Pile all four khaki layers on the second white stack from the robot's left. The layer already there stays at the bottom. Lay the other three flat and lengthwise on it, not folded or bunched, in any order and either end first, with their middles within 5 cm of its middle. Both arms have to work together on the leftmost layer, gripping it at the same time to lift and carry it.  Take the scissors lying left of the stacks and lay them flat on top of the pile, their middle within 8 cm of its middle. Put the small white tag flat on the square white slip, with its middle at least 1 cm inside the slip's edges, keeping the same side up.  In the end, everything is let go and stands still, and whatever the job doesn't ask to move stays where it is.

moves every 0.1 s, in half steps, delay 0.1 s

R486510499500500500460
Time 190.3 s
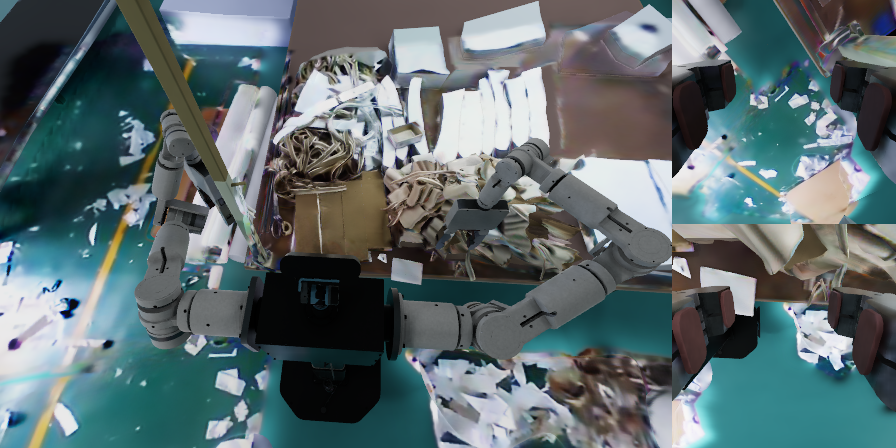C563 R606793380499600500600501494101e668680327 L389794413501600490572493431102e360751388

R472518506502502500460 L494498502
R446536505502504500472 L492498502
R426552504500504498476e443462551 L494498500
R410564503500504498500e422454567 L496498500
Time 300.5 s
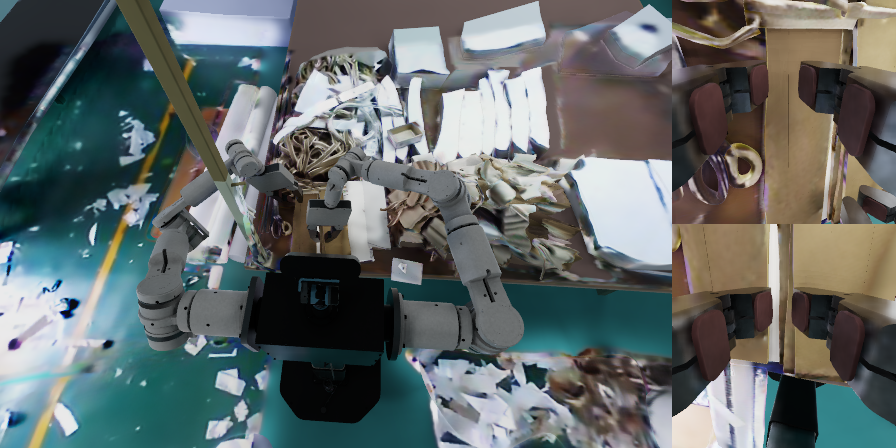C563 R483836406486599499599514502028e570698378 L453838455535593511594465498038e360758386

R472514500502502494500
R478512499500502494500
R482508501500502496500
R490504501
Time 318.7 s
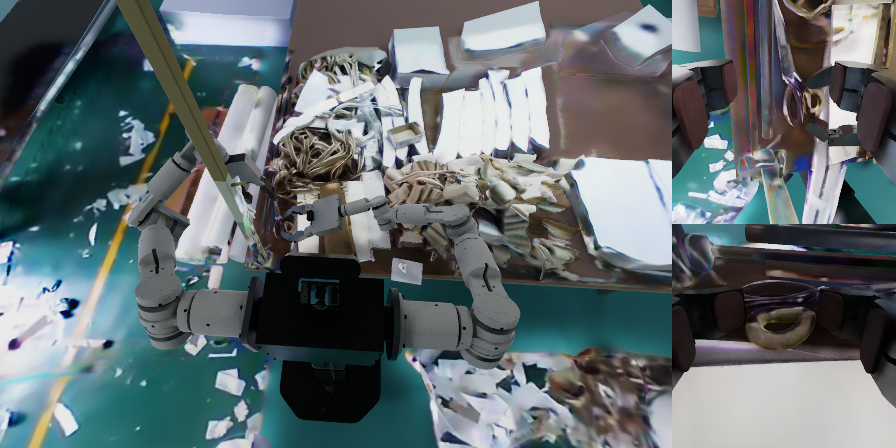C563 R442845425413549501502501600057e596749382 L421815444526596505597475494101e346747384

R500504500
R500502500502500500506
hold
R500500500500500500505
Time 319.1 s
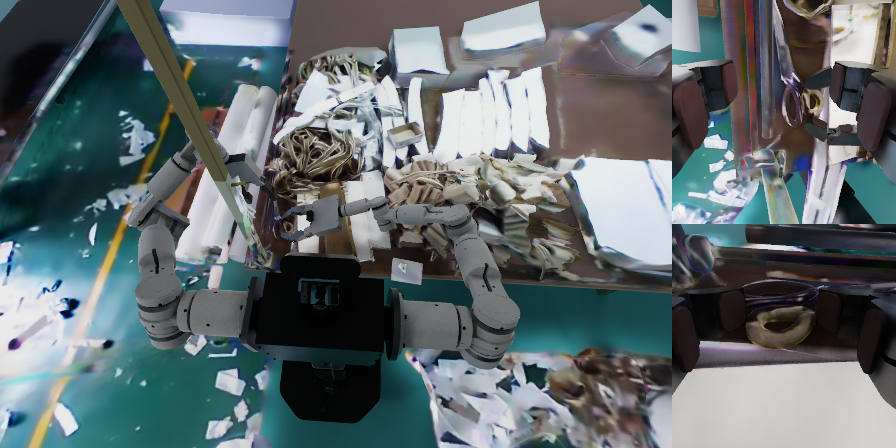C563 R442845425413549501502501600057e596750382 L421815444526596505597475494101e346747384

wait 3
R500498500
R500496500502500498500
R502496500
R500492498
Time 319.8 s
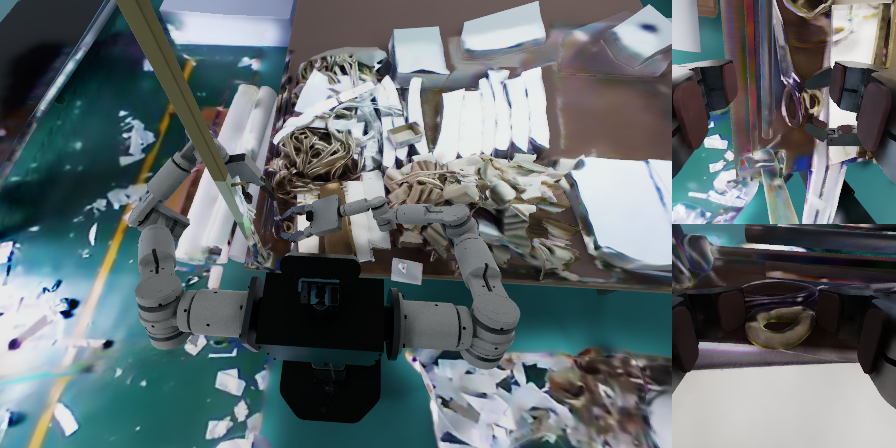C563 R442845425413550502502500600057e596749382 L421815444526596505597475494101e346747384

R500490500
R502488500
R502488500
R502488500
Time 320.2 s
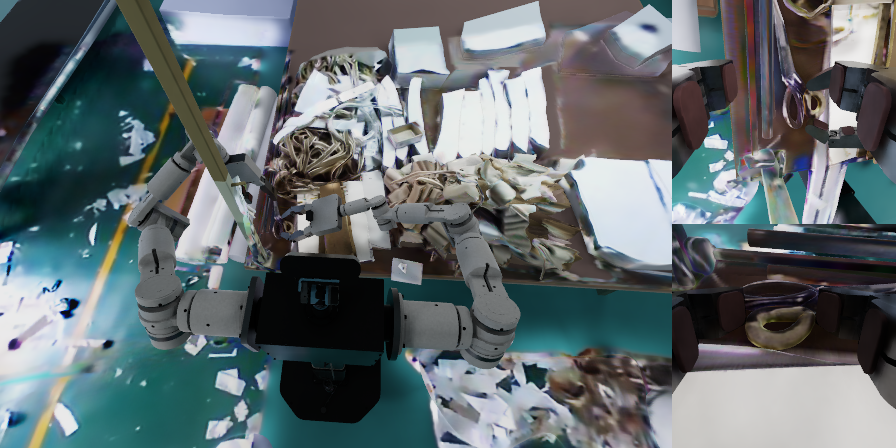C563 R442844425414550502502499600057e597747383 L421815444526596505597474494101e346747384

R502490500
R500492500
R500494500e496482504
Re496484502
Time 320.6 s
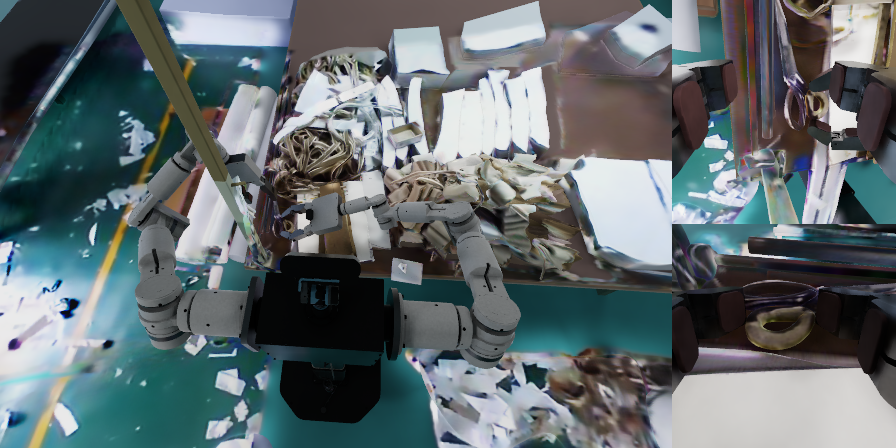C563 R442842425414550502502499600057e598746383 L421815444526596505597474494101e346747384

hold
hold
hold
hold
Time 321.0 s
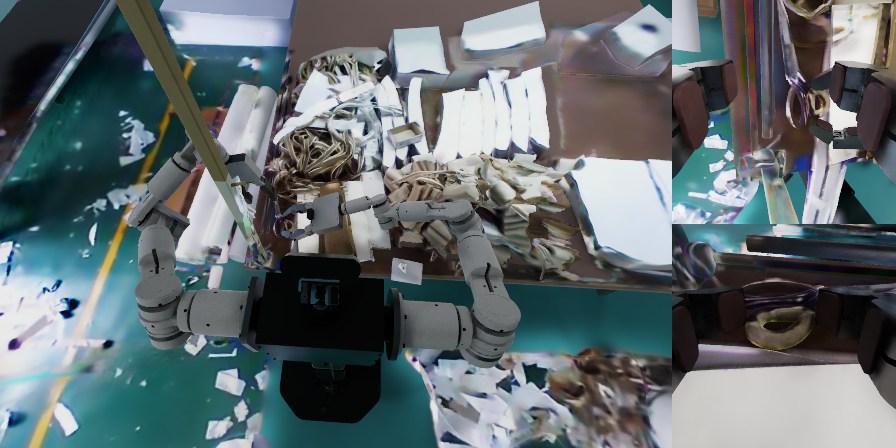C563 R443842425414551502502499600057e597744383 L421815444526596505597474494101e346747384

hold
R502496498
R504494496
R508490494500502500500
R514484493
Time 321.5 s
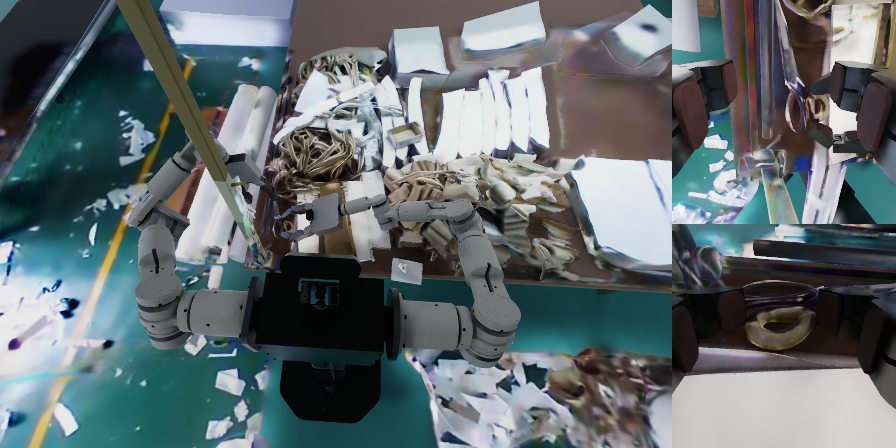C563 R443841423414550502502500600057e598743384 L421815444526596505597474494101e346747384

R515482487500502500500
R517482487
R519484485500502500500
R521486487500504500500
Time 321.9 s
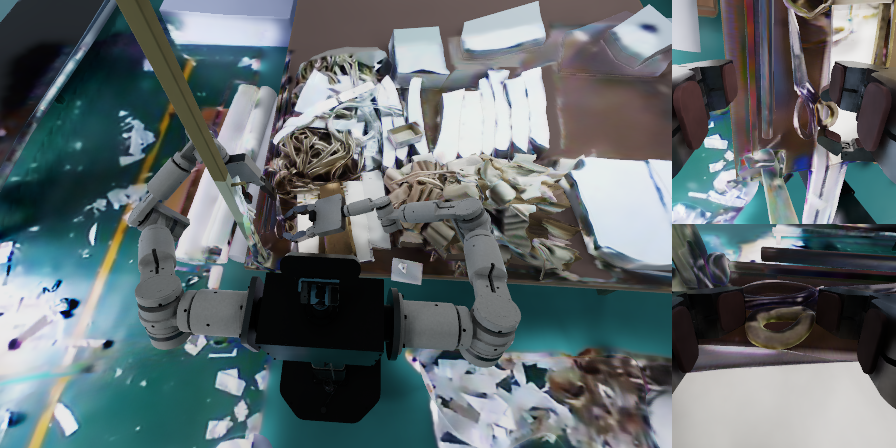C563 R446837421414550503504500600057e605741383 L421815444526596505597474494101e346747384

R527488486
R531490484500504502500
R541492480500508500500
R549492475498508500500
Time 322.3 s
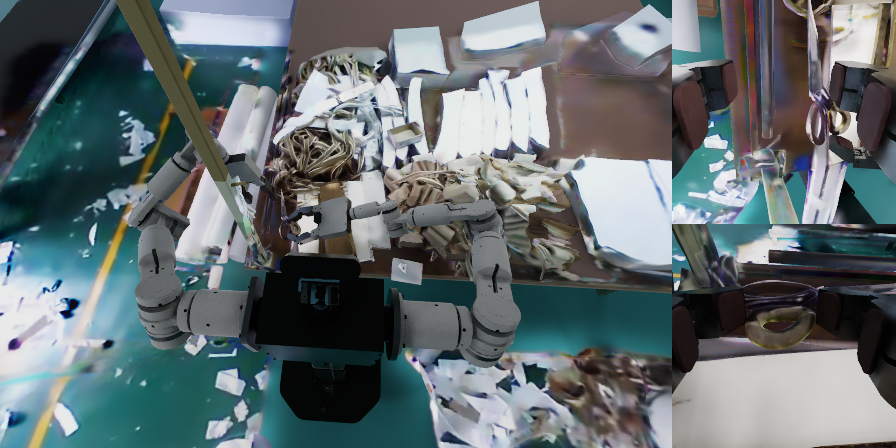C563 R452835417414550506507499600057e615742381 L421815444526596505597474494101e346747384

R555490477500506500505
R559492478500508500505
R561494476498508502500
R563496476498508500500
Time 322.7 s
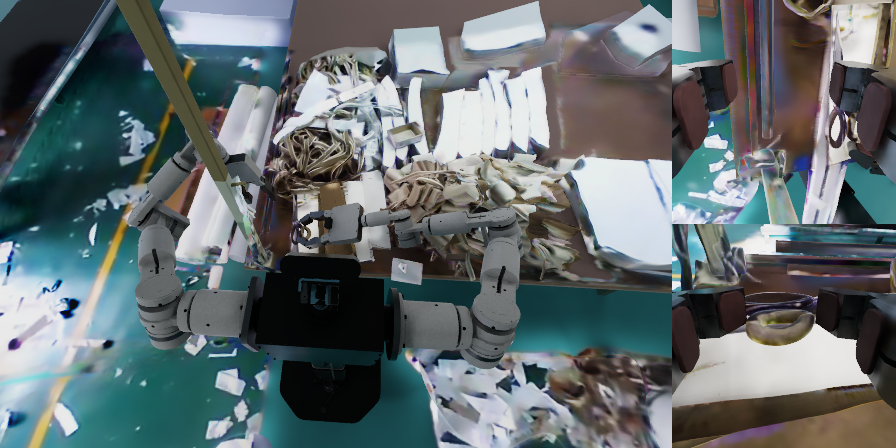C563 R464833412414550511512499599058e630745376 L421815444526596505597474494101e346747384

R561498480500508500505
R557498483500506500505
R555502485500506500505
R553500487500504500505
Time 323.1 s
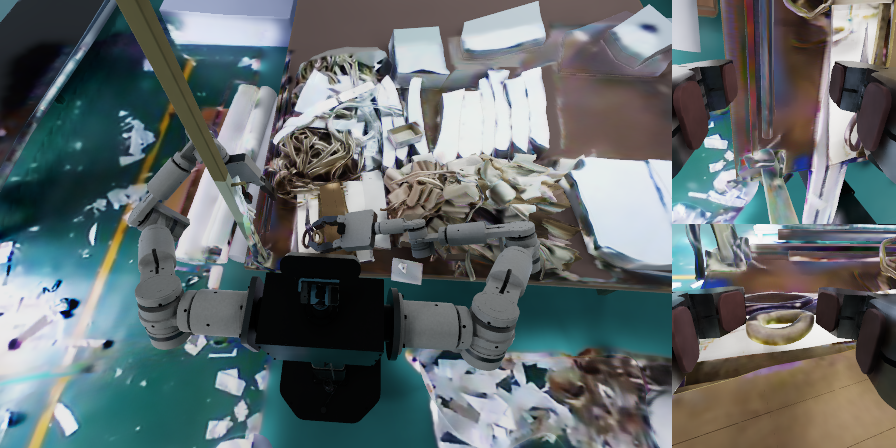C563 R476833408415550515517500598058e644749367 L421815444526596505597474494101e346747384

R555502487498504500505
R558502491500506500505
R555504489500506500505
R555504489500504500505
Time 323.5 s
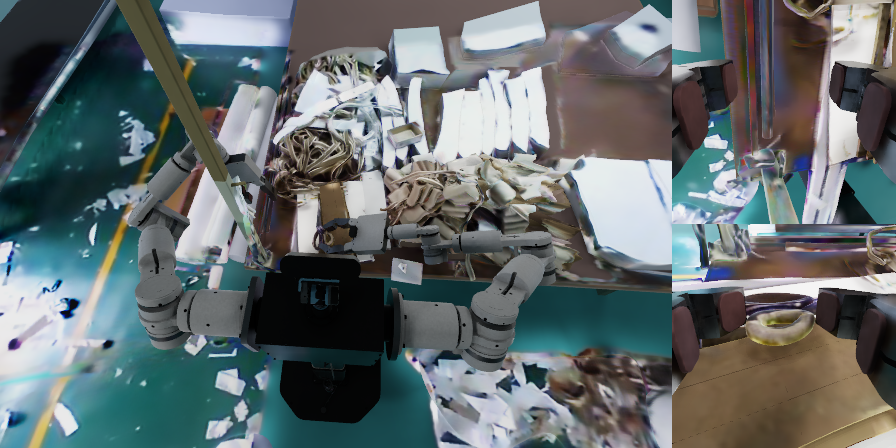C563 R488833405415550518521499598058e655749359 L421815444526596505597474494101e346747384

R552504491500502500505
R546504493498504500506
R536506496498504500506
R530506496
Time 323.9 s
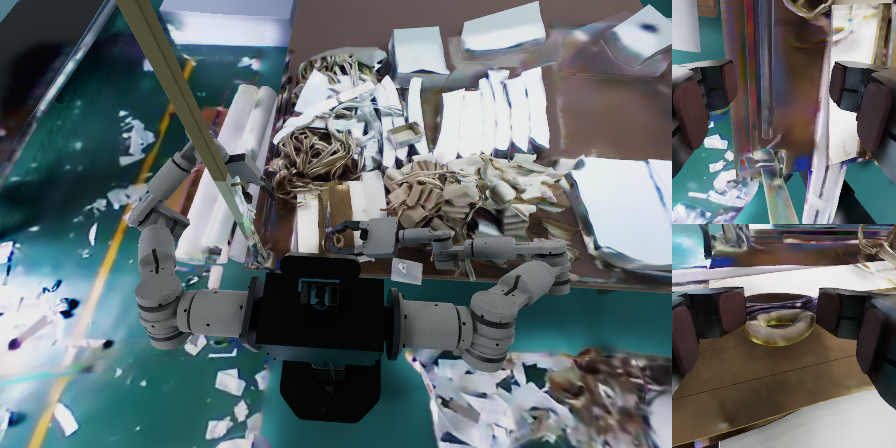C563 R498833404416550520523499597057e662748352 L421815444526596505597474494101e346747384

R522506497
R516508499
R510508497
R508506500
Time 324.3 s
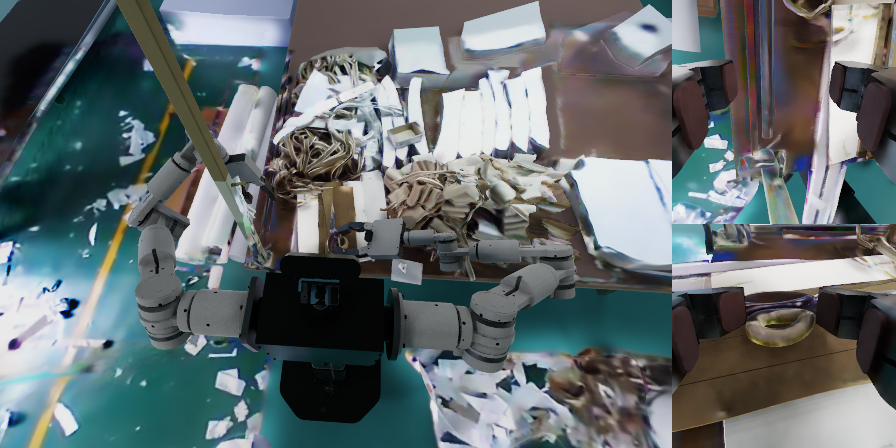C563 R502834403416550520523499597058e665748349 L421815444526596505597474494101e346747384

R504502500
hold
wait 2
R500504500
R500506500
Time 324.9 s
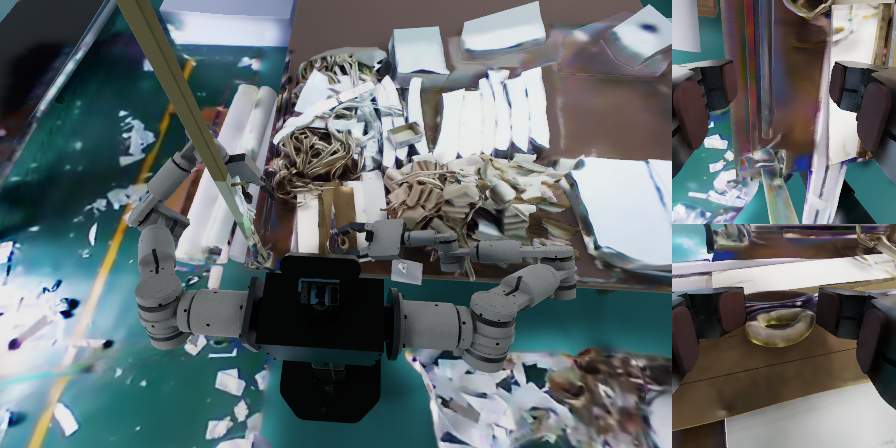C563 R502834402415550520523500597058e665748349 L421815444526596505597474494101e346747384

R500504500
R500504498
R500504500
R498504500
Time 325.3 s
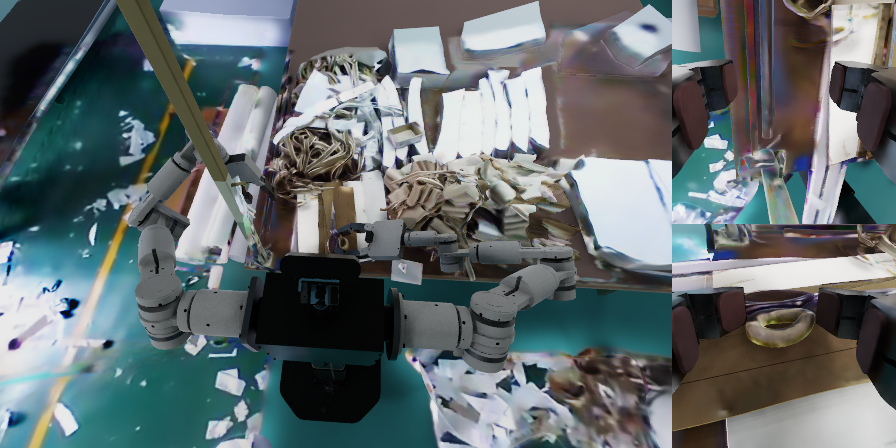C563 R502835402415549520523500597058e665749348 L421815444526596505597474494101e346747384

R498506500
R498506500
R500504500
R500504500
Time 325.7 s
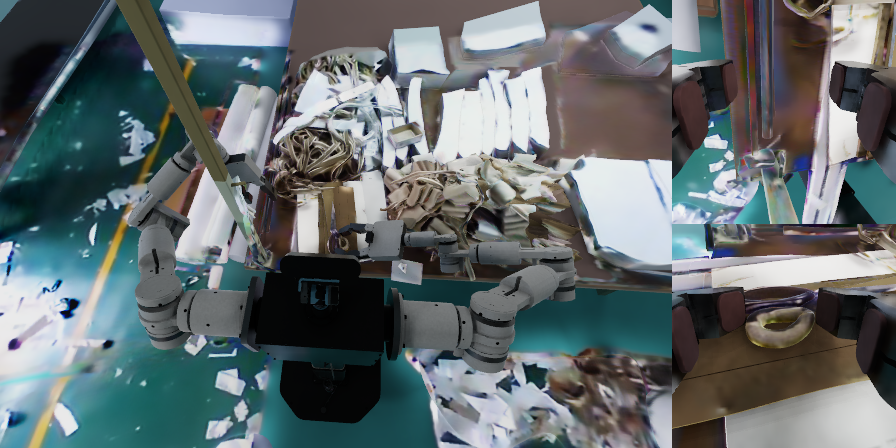C563 R503836402415550520523500597058e665749348 L421815444526596505597474494101e346747384

R500504500
R500506498
R498506498
R498504500
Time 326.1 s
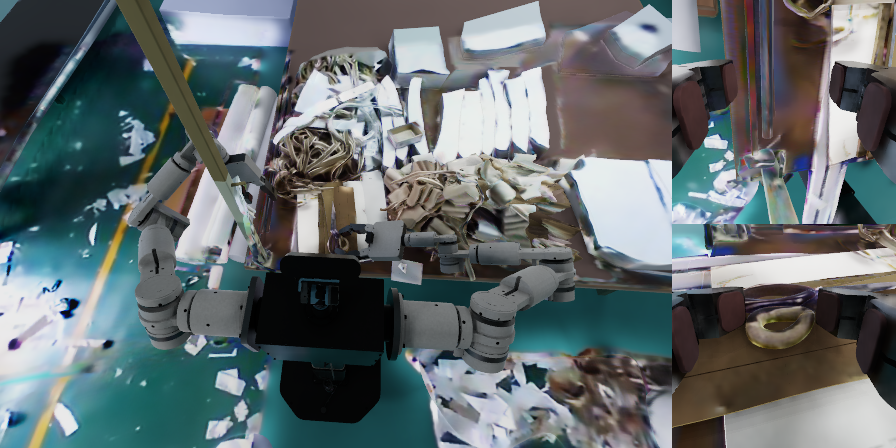C563 R503837402415550520523500597058e665750348 L421815444526596505597474494101e346747384

R500504500
R500506500
R500500500
R500500500
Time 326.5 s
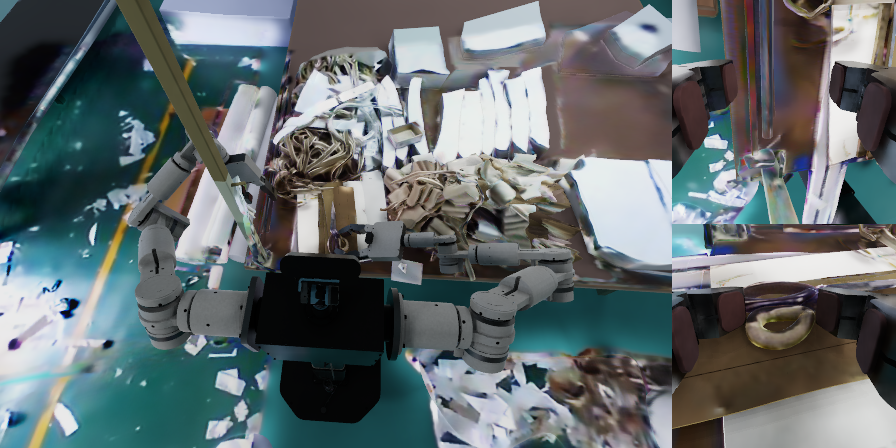C563 R502837402415549520523500597057e665751348 L421815444526596505597474494101e346747384

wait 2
R498500500
hold
R496502500
R494502500
R496500502500498500500
R496500500
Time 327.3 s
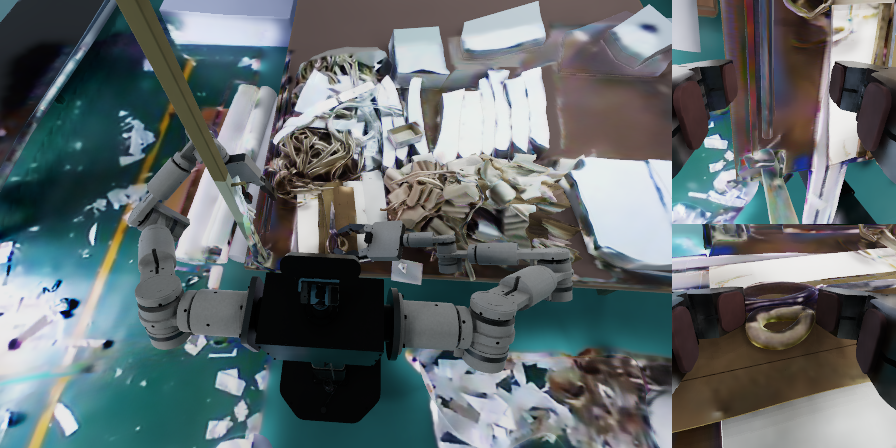C563 R502837402415549520523500597057e664751348 L421815444526596505597474494101e346747384

R498502502
R496500500
R494500502500498500500
R496502502
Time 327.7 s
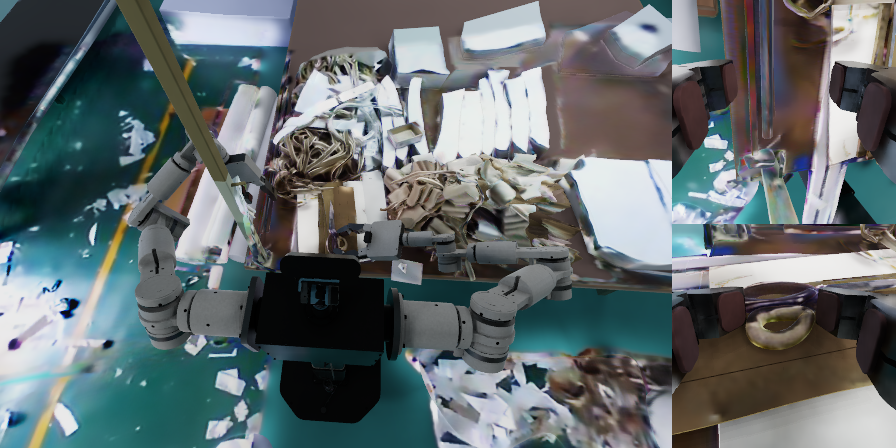C563 R501837403415549519522500598057e664751350 L421815444526596505597474494101e346747384

R496500502
R496500502500498500500
R496500502
R496500502
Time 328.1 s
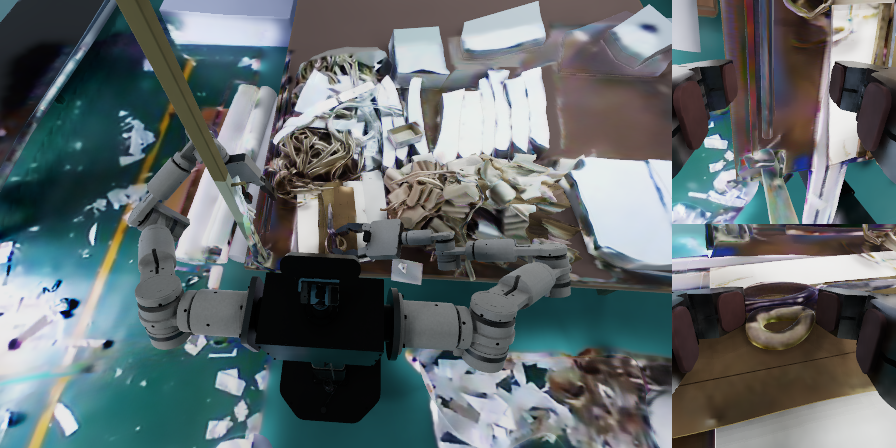C563 R500837403415549518521500598057e663750351 L421815444526596505597474494101e346747384

R496500500500498500500
R496502502
R496502504500498500500
R496500502
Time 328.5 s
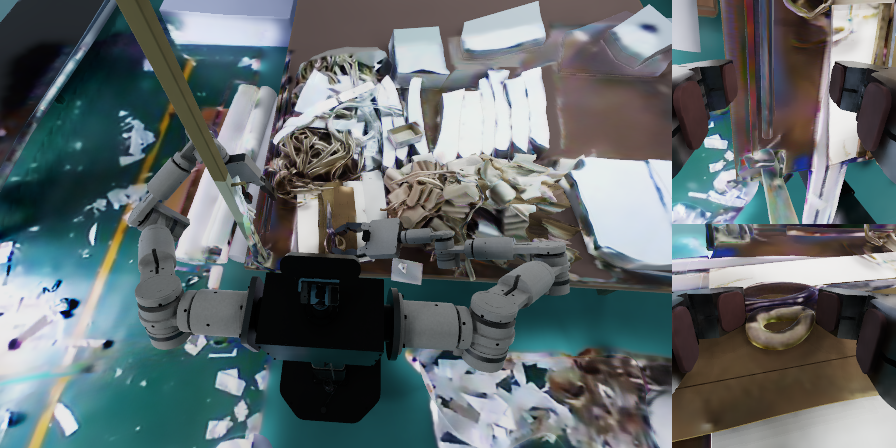C563 R499837404415549517520500598057e662749353 L421815444526596505597474494101e346747384

R496500502500498500500
R496500502
R496500504502498498500
hold
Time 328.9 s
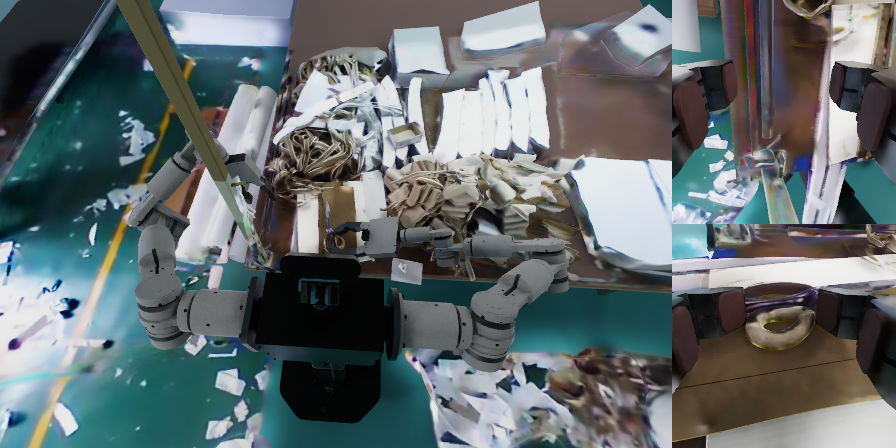C563 R498837404414549516518500598057e660748354 L421815444526596505597474494101e346747384

R498500502
R496502502500498500500
R496502502
R496500502500498500500
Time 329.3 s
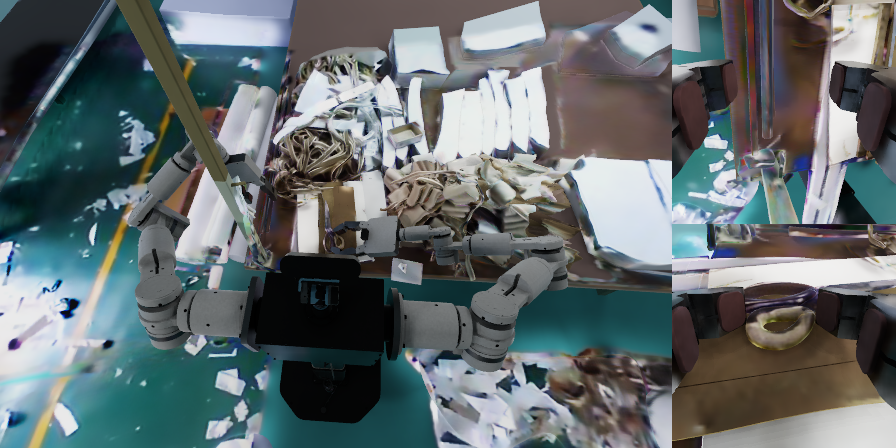C563 R498837404414549515517500599057e659747356 L421815444526596505597474494101e346747384

R496500502
R496502504500498500500
Re491486513
R498500502e491486513
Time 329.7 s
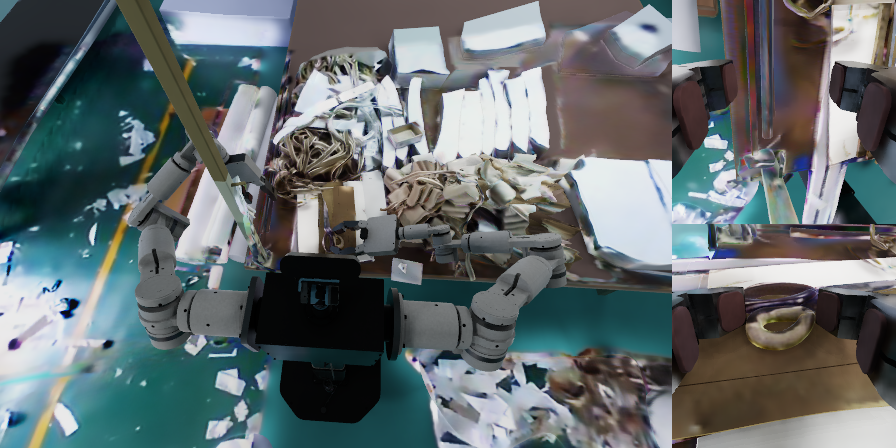C563 R497837405414549514516500599057e658746357 L421815444526596505597474494101e346747384

R496500500500498500500
R496502502
R496500502500496500500
R496500502
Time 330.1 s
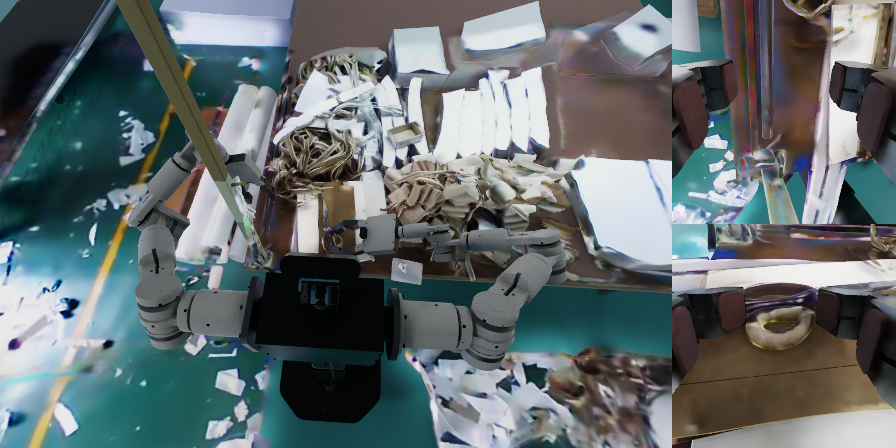C563 R496837406414549513514500599057e657743359 L421815444526596505597474494101e346747384

R496500504
R498500504
hold
hold
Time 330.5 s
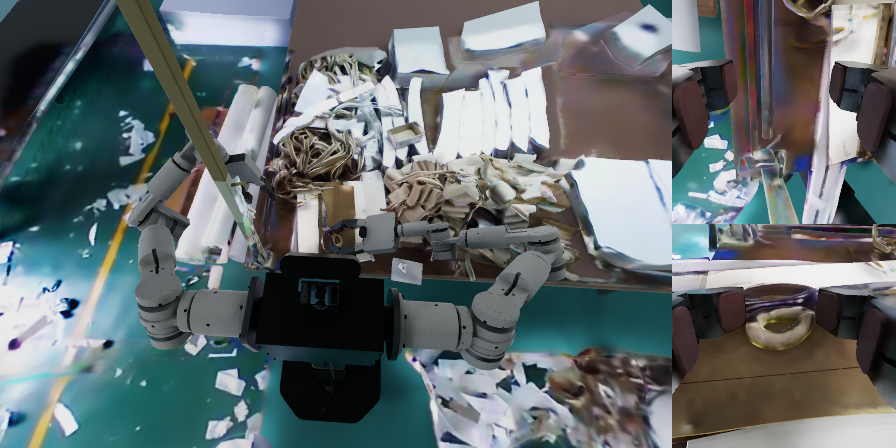C563 R496837406414549512513500599057e655742361 L421815444526596505597474494101e346747384

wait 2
L506500502502504500460
L514500503504510498460
L528502504508518496463
L541502508510526493466
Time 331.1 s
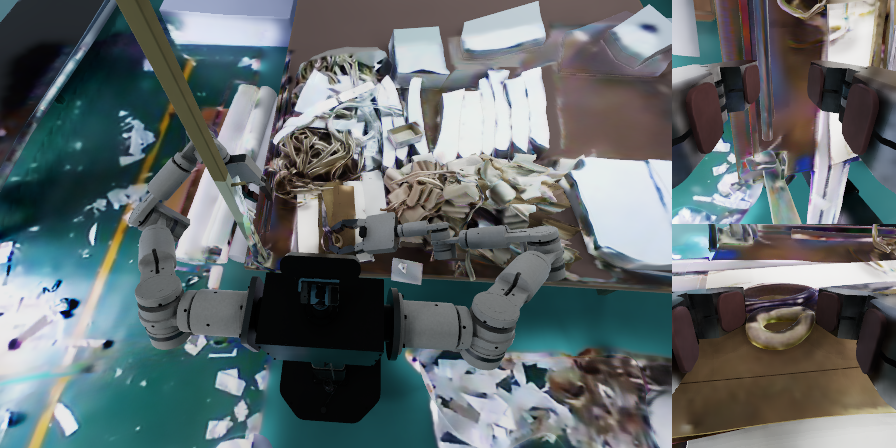C563 R496837406414549512513500599057e655742361 L423815444527596506596474488040e346747384

L551502509512530491500
L559502511513532489500
L561504508513534489500e520528501
L561504508513532489500e522526503
